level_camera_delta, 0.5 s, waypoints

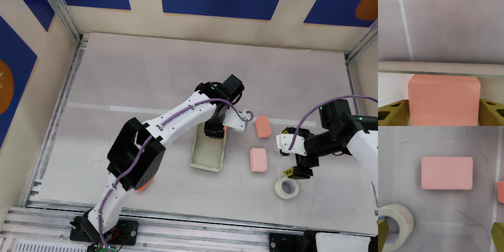R 309 699 192, -41 91 0, 4 1 100, 92. L 116 755 322, 22 97 11, -19 15 -97, 60. Camera 802, 1 92 39, 100 -1 0

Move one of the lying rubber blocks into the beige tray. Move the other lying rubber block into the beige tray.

R500499501500500500500 L505500503501501499487
